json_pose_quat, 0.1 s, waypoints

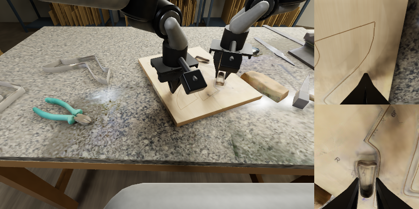R 461 -134 36, -1 0 -100, 34 94 -1, 22. L 403 19 27, 2 -1 -100, -38 93 -2, 0. Base. Camera 66 59 312, 70 1 -72, 0 -100 -1
{"right": {"position": [0.461, -0.134, 0.036], "rotation": [0.005, -0.173, -0.985, 0.002], "gripper": 0.022}, "left": {"position": [0.403, 0.019, 0.027], "rotation": [0.006, -0.192, 0.981, -0.007], "gripper": 0.000}, "base": [0.000, 0.000, 0.000]}

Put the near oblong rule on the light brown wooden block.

{"right": {"position": [0.459, -0.129, 0.057], "rotation": [-0.002, -0.171, -0.985, 0.001], "gripper": 0.016}, "left": {"position": [0.401, 0.022, 0.021], "rotation": [0.001, -0.192, 0.981, -0.002]}}
